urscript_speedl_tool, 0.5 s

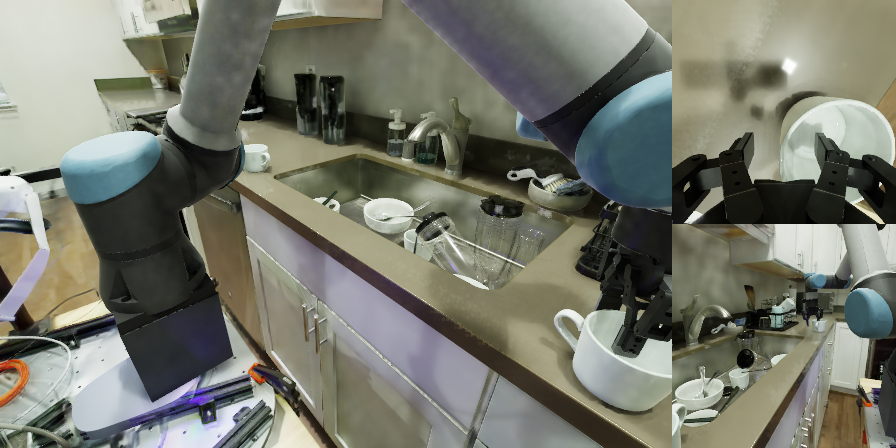R 333 296 274, -3 100 -9, -35 -10 -93, 54. Camera 348, -1 48 88, 100 1 0

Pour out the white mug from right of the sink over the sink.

speedl(in_tool([0.000, 0.000, -0.001, 0.00, 0.00, 0.01]), a=5)
rq_move(255)
